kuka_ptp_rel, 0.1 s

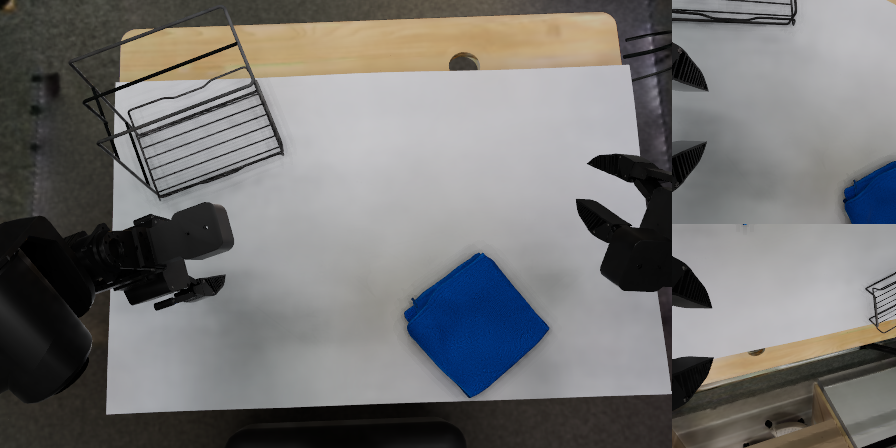R joints 52 -68 -41 -146 -6 34 38, 388 -291 255, 59 33 -73, 80 -20 56, 41. L joints -38 64 -49 -142 28 75 -38, 336 161 147, 13 -35 -93, -97 -24 -5, 42. Camera 204 6 990, 20 -1 -98, -4 -100 0

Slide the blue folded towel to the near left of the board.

R: PTP_REL {A1 -0.01, A2 -2.21, A3 -0.21, A4 0.85, A5 1.50, A6 -1.98, A7 0.75}
R: GRIP(40.5)
L: PTP_REL {A1 -3.34, A2 -1.37, A3 -4.62, A4 1.78, A5 -3.02, A6 -2.87, A7 -3.73}
L: GRIP(39.9)
